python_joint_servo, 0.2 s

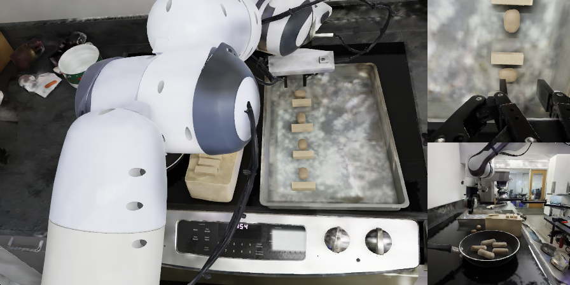R joints -6 55 -10 -75 14 134 -26, 746 -167 69, 9 1 -100, -8 100 1, 42. Camera -4 -208 872, 56 22 -80, 14 -98 -17
arm.servo_j([-0.106, 0.957, -0.167, -1.308, 0.242, 2.343, -0.457])
arm.gripper.move(0.042)

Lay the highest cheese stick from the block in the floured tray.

arm.servo_j([-0.008, 0.682, -0.175, -1.678, 0.183, 2.406, -0.529])
